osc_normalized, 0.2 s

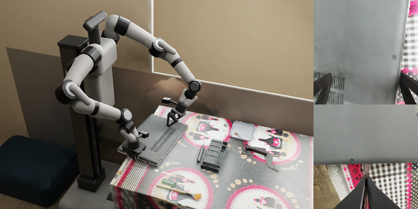R 293 -266 34, 2 5 -100, 98 -19 1, 4. L 372 71 35, -42 -24 -88, 6 96 -29, 90. Camera 825 -1460 1245, -27 78 -56, 94 33 0

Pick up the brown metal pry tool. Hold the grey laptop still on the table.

[-0.015, 0.018, 0.044, 0.002, 0.004, -0.001, 1.00, 0.001, -0.010, 0.003, -0.006, 0.001, -0.001, -0.99]
